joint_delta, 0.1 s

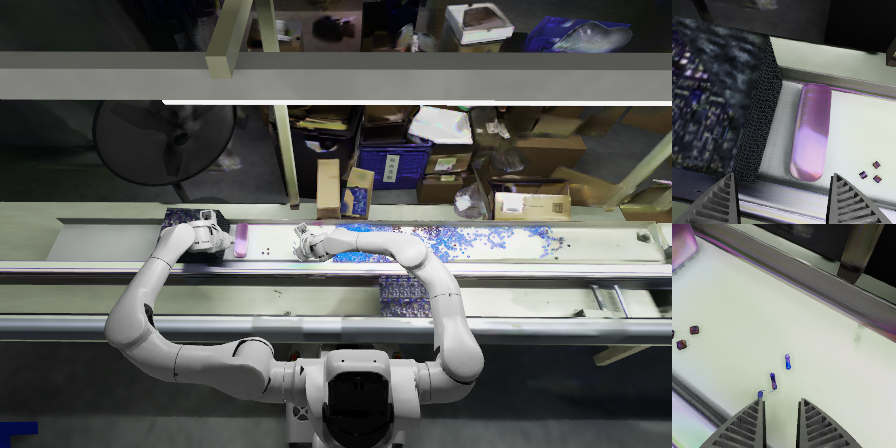R joints 22 1 -119 -71 132 -22 -33, 603 192 52, 46 31 -83, 56 -83 0, 25. L joints -67 88 141 -103 -127 50 43, 552 471 186, 46 10 -88, 20 -98 -1, 71. Camera -174 41 1381, 56 0 -83, 0 -100 0

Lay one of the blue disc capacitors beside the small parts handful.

R536389495377513520469502 L500500500500500500500501
